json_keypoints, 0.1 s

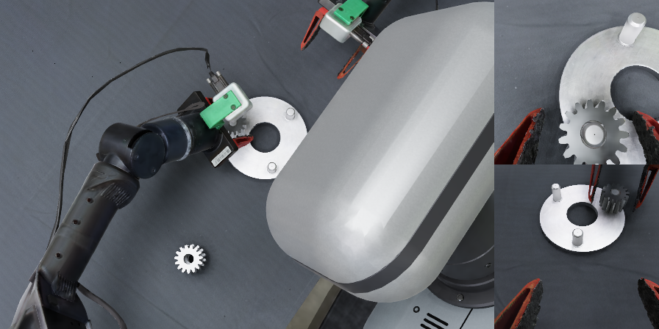R 269 -225 88, 8 79 -61, 99 -11 0, 63. L 335 -76 25, -25 -62 -74, -93 36 1, 62. Camera 170 125 958, 11 -16 -98, -82 -57 0
{"right": {"points": [259.4, -319.6, 161.4, 228.1, -221.0, 87.8, 310.7, -229.7, 87.7]}, "left": {"points": [364.7, -1.4, 114.0, 296.5, -61.0, 25.1, 373.2, -90.9, 24.5]}}

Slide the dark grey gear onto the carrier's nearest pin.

{"right": {"points": [259.4, -319.6, 161.4, 227.5, -220.9, 87.7, 311.4, -229.8, 87.8]}, "left": {"points": [365.8, 1.6, 115.4, 297.0, -57.6, 26.4, 375.0, -87.8, 25.6]}}
